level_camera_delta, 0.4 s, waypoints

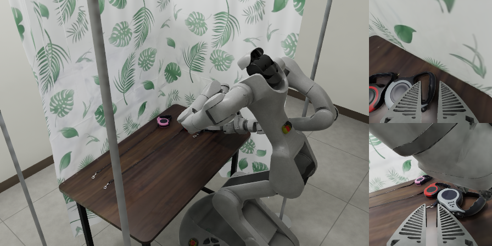R 159 1200 1709, -73 42 54, 67 26 70, 25. L 211 1204 1818, 3 84 54, 100 1 -7, 40. Camera 1283, 0 56 83, 100 0 0

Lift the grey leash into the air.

R523518480500500500501 L507546519499500498502
